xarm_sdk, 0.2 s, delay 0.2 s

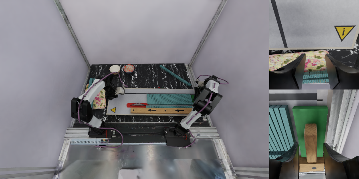R 270 -508 85, 18 -1 -98, 1 -100 1, 46. L 249 228 139, 1 -28 -96, -100 -1 -1, 41. Camera -219 7 979, 54 3 -84, 3 -100 -2
right.set_servo_cartesian([269.7, -507.7, 84.9, 179.2, -10.2, 0.7])
right.set_gripper_position(387)
left.set_servo_cartesian([248.7, 227.9, 139.2, -179.5, -16.0, -89.8])
left.set_gripper_position(345)

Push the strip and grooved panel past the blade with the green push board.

right.set_servo_cartesian([269.0, -508.4, 82.5, 179.5, -10.0, 1.0])
right.set_gripper_position(389)
left.set_servo_cartesian([248.7, 227.6, 139.5, -179.5, -16.1, -89.8])
